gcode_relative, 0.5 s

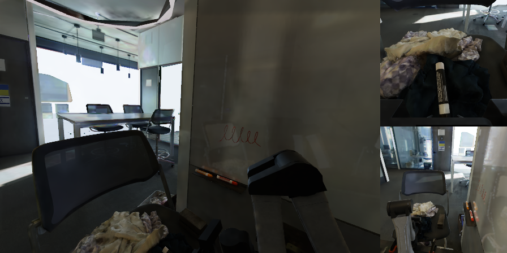R 348 95 27, 92 11 -37, 11 -99 -3, 35. Camera 119 418 537, 62 -77 -15, -77 -63 5

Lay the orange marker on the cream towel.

G91 G1 X1.5 Y-2.9 Z55.7 A0.0 B0.0 C0.0 S35.8
